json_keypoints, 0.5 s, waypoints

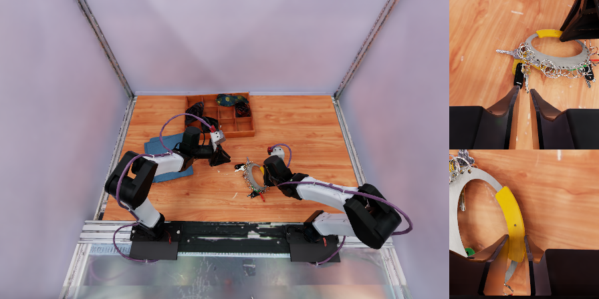R 237 -149 27, 66 17 -74, 15 -98 -9, 18. L 290 23 99, 18 -93 -33, -94 -26 22, 13. Camera -167 19 944, 51 2 -86, 1 -100 -1
{"right": {"points": [157.9, -169.4, 115.7, 233.8, -130.5, 29.2, 239.5, -167.7, 25.7]}, "left": {"points": [267.6, 134.4, 137.7, 273.8, 18.7, 102.3, 305.2, 27.4, 95.1]}}

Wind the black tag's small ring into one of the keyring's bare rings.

{"right": {"points": [161.1, -171.6, 113.6, 242.4, -147.3, 28.2, 245.1, -167.1, 27.5]}, "left": {"points": [267.7, 134.3, 137.8, 273.8, 18.6, 102.5, 305.5, 27.4, 95.2]}}
